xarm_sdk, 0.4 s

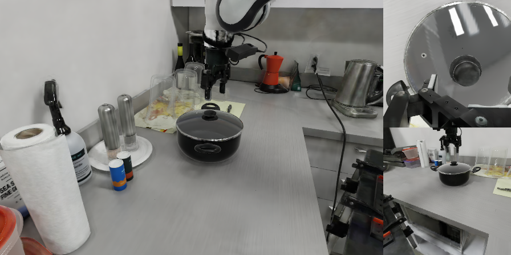R 650 55 214, -2 -1 -100, -3 100 -1, 88. Camera 259 662 483, 55 -68 -48, -77 -64 1
arm.set_servo_cartesian([650.3, 54.7, 213.8, -179.5, -1.2, -178.4])
arm.set_gripper_position(850)

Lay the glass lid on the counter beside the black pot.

arm.set_servo_cartesian([663.9, 62.3, 206.8, -179.9, -0.3, -179.0])
